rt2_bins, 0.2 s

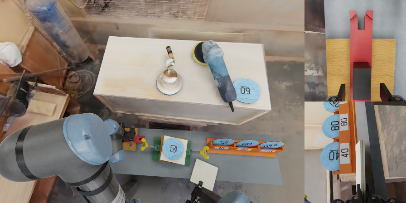R 144 -178 684, 89 -43 -11, -9 5 -99, 7. L 385 310 755, 0 0 -100, -100 0 0, 55. Camera 252 84 1770, 35 5 -94, 6 -100 -3

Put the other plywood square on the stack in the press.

0 128 128 130 128 128 128 255 128 128 128 128 128 128 95
